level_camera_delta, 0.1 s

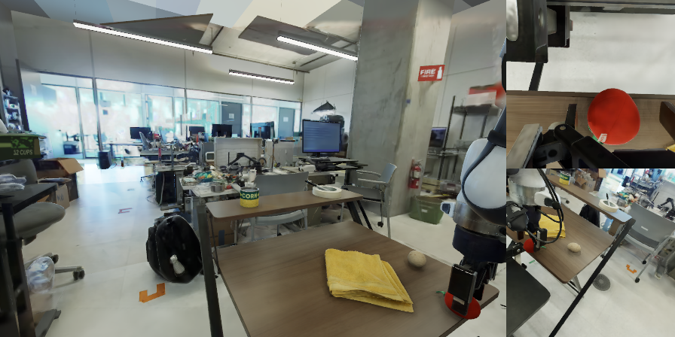R 457 339 372, 1 100 -2, -88 0 -47, 81. Camera 372, 0 17 99, 100 -3 0

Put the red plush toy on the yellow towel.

R500506505501500501499
